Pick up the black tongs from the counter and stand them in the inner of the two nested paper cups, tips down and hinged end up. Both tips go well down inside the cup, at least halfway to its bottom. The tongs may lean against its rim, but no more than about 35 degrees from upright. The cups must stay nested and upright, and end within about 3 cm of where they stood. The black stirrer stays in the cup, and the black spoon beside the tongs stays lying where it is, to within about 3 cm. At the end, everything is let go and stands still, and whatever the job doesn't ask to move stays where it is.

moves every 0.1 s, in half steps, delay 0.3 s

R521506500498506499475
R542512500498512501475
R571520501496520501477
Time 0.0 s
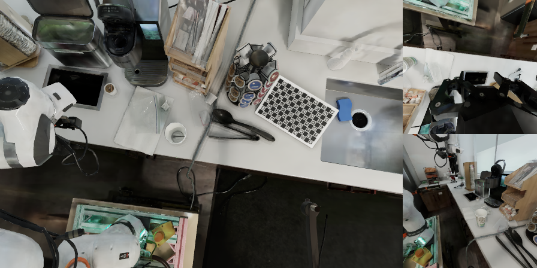C580 R387698290473596502404473502088e419637169

R590524500494526500488
R599526499494528500500
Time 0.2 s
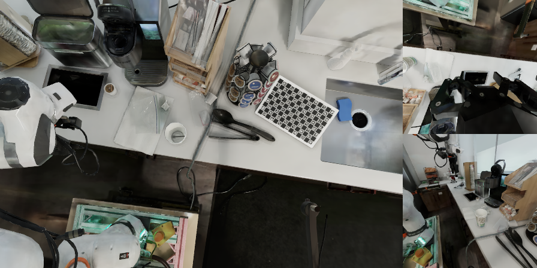C580 R388699290473596502404473504075e419637169

R601526498492530498500
R600526495492530498500
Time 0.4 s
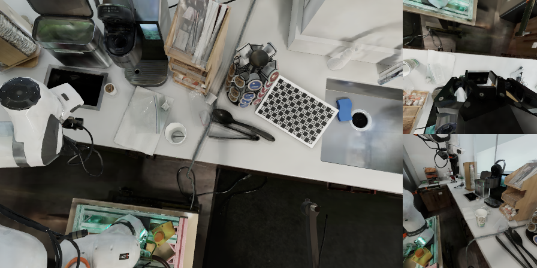C580 R394701290472596502404472509062e419637169

R598524494492530498500
R597526496492530498500
